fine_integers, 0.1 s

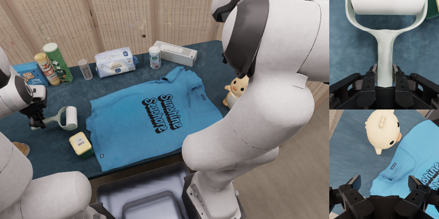R 417 -485 271, 3 4 -100, -56 83 2, 85. L 441 359 90, -2 -3 -100, -100 -1 2, 24. Camera -198 -10 861, 57 -17 -80, -29 -96 0
41655,-48496,27111,-9092,29654,538,8491,44095,35881,8992,22083,-21915,124,2386

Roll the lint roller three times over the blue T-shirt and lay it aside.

35889,-51073,27035,-5908,30790,82,8490,46491,40705,6625,21996,-22067,357,40
